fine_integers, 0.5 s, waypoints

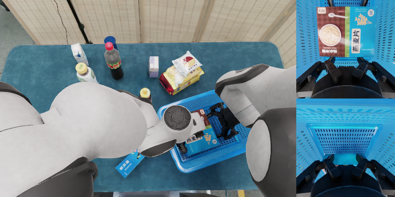R 346 -279 37, -13 38 -92, -94 -33 0, 78. L 294 -127 40, 4 -13 -99, -94 -34 1, 78. Camera 130 -14 851, 38 1 -92, 2 -100 0
34601,-27908,3691,-23401,16530,4869,7789,29416,-12653,3998,24979,-17547,1676,7808

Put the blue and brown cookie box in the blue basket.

34875,-28991,3878,-23745,16461,4573,7802,28339,-11774,4218,25294,-17636,1288,7800
